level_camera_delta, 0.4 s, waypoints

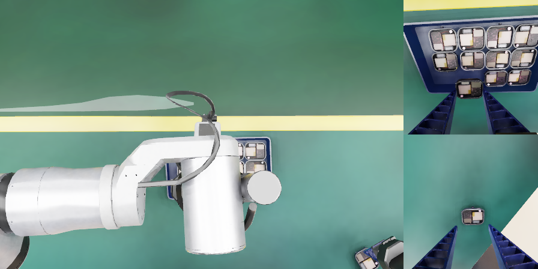R 320 661 -172, 0 100 0, 49 0 -87, 54. L 6 656 -32, 0 100 0, 100 0 -1, 44. Camera 709, -1 99 11, 100 1 0

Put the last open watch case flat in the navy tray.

R500500499500500500501 L505501502500499500488
